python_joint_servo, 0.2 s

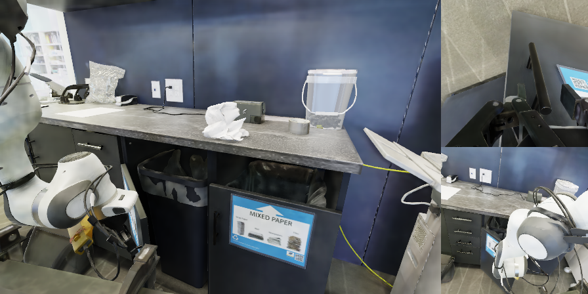R joints 45 80 -13 -102 48 186 31, 493 160 -299, 21 -17 -96, 59 81 -1, 45. Camera 14 -229 226, 93 20 -32, 22 -98 2
arm.servo_j([0.787, 1.390, -0.224, -1.776, 0.837, 3.246, 0.544])
arm.gripper.move(0.045)

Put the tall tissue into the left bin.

arm.servo_j([0.795, 1.319, -0.228, -1.844, 0.843, 3.248, 0.533])
